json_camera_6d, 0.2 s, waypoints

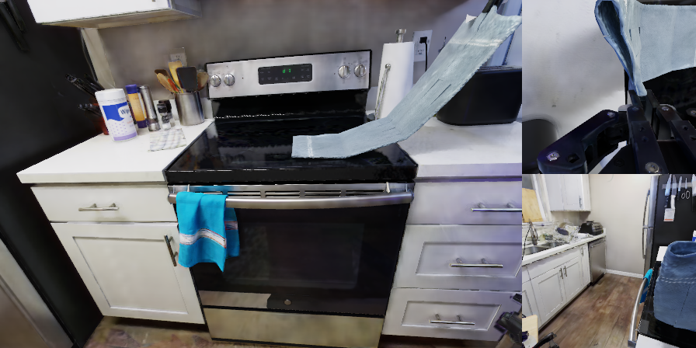R 579 -417 634, -27 83 49, -95 -32 3, 9. Camera 325, -8 -89 -45
{"arm": {"position": [0.579, -0.417, 0.634], "rotation": [-0.180, 0.457, -0.871, -0.947, -0.320, 0.028], "gripper": 0.009}}

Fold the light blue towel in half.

{"arm": {"position": [0.578, -0.415, 0.634], "rotation": [-0.189, 0.455, -0.870, -0.947, -0.320, 0.038], "gripper": 0.000}}
